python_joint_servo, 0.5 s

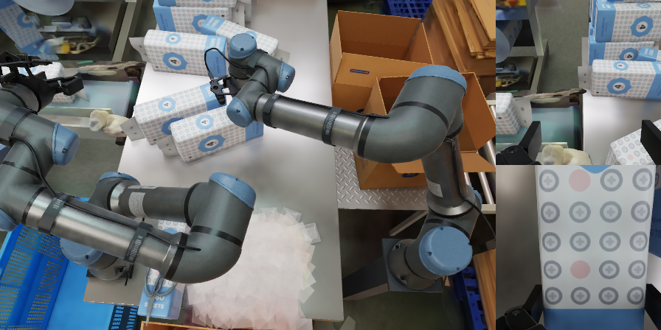R joints -31 -125 -74 -69 93 -56, 477 81 448, -3 6 -100, 92 40 0, 88. L joints -14 -30 -128 -90 34 65, 375 526 748, 85 -1 -52, -2 -100 -1, 88. Camera -201 27 1415, 44 2 -90, 3 -100 -1
right.servo_j([-0.543, -2.186, -1.292, -1.205, 1.626, -0.972])
right.gripper.move(0.088)
left.servo_j([-0.252, -0.529, -2.236, -1.578, 0.599, 1.130])
left.gripper.move(0.088)

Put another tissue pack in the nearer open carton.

right.servo_j([-0.522, -2.210, -1.256, -1.186, 1.669, -0.949])
